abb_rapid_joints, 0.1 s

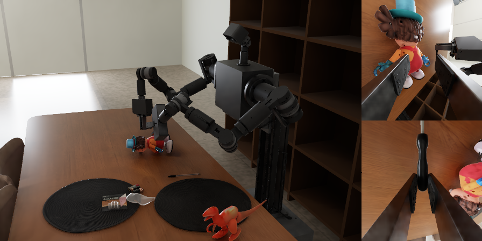R joints 158 -92 61 66 45 -116 26, 473 -249 84, 4 24 -97, -27 94 22, 14. L joints -142 -91 143 -78 -67 63 -51, 477 -24 152, 6 -79 -60, -11 -61 79, 38. Camera 946 1679 845, -32 -88 -34, -94 34 0
T_ROB_R: MoveAbsJ [158.5,-92.2,60.7,66.1,44.7,-116.3,26.2], vmax, fine, tool0;
T_ROB_R: g_MoveTo 14.4;
T_ROB_L: MoveAbsJ [-142.2,-91.0,143.5,-78.3,-67.1,63.3,-51.3], vmax, fine, tool0;
T_ROB_L: g_MoveTo 37.7;

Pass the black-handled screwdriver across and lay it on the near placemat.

T_ROB_R: MoveAbsJ [156.0,-95.9,67.8,71.6,46.9,-114.3,37.5], vmax, fine, tool0;
T_ROB_R: g_MoveTo 0.0;
T_ROB_L: MoveAbsJ [-142.6,-89.1,141.8,-83.7,-74.2,69.6,-52.5], vmax, fine, tool0;
T_ROB_L: g_MoveTo 36.3;
